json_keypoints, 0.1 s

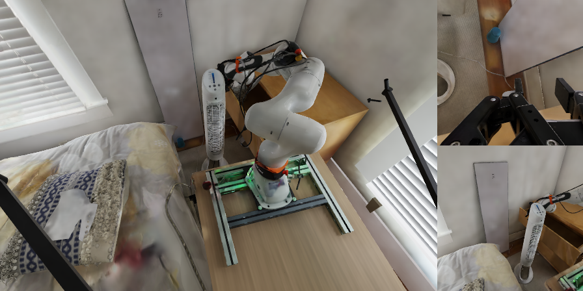R 743 29 46, 29 49 -82, 95 -3 31, 43. Camera -357 301 958, 56 -14 -81, -24 -97 0
{"arm": {"points": [708.5, -30.1, 144.7, 713.3, 29.7, 36.1, 773.0, 27.7, 55.9]}}

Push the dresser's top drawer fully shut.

{"arm": {"points": [712.9, -42.0, 132.0, 718.7, 18.9, 24.0, 778.3, 16.0, 43.9]}}
